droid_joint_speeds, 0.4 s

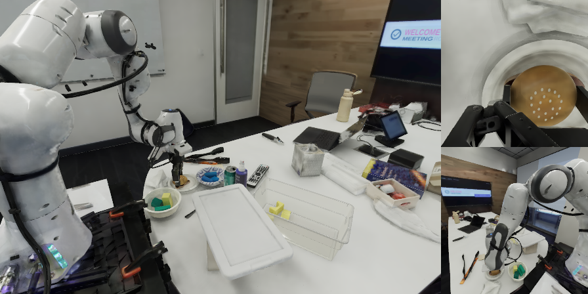R joints 51 55 -8 -113 22 166 55, 433 355 28, 1 -2 -100, 51 86 -1, 72. Camera 138 -520 655, 46 77 -45, 86 -51 0

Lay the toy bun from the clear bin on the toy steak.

[0.01, 0.00, -0.01, 0.00, 0.00, -0.01, 0.01, 0.64]
